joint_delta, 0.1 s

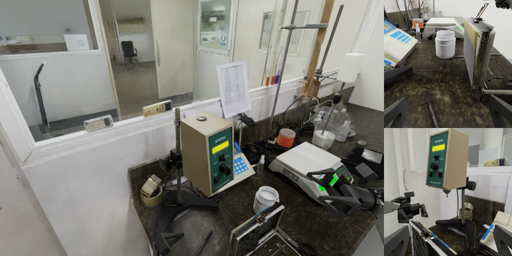R joints -10 -34 -6 87 -45 -10 85, 559 -304 274, 15 97 21, 99 -15 0, 89. L joints -15 22 -9 -116 15 11 40, 466 69 119, 56 -83 -8, -83 -56 0, 89. Torso joints -192. Base. Camera 150 59 689, 88 0 -48, 0 -100 0

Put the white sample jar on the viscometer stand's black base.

L521493482517493504494499
